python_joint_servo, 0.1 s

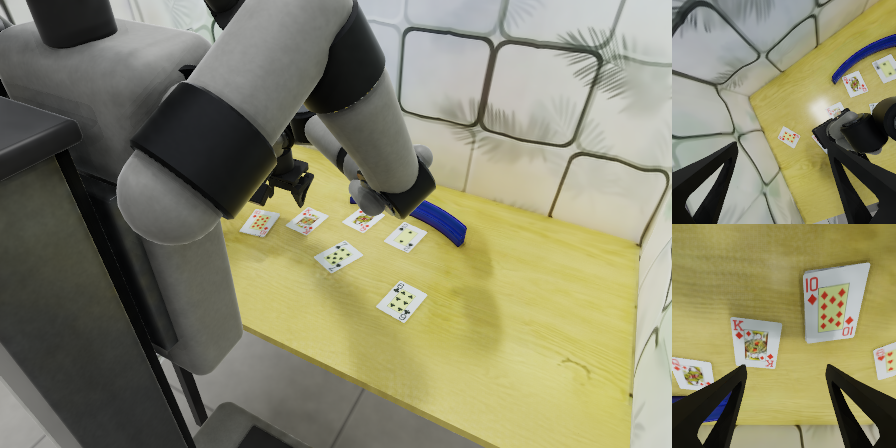R joints -30 11 -58 -91 -70 -32 -82, 394 100 68, 15 3 -99, -4 100 2, 75. L joints -133 46 -118 -108 114 32 12, 407 154 402, 60 0 -80, -48 -80 -35, 89. Camera -262 -383 644, 68 37 -63, 48 -88 0
right.servo_j([-0.521, 0.185, -1.016, -1.593, -1.218, -0.562, -1.423])
right.gripper.move(0.075)
left.servo_j([-2.330, 0.796, -2.064, -1.889, 1.982, 0.554, 0.217])
left.gripper.move(0.089)

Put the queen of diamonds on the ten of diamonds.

right.servo_j([-0.594, 0.272, -0.961, -1.536, -1.105, -0.593, -1.384])
right.gripper.move(0.076)
left.servo_j([-2.329, 0.795, -2.066, -1.897, 1.985, 0.548, 0.225])
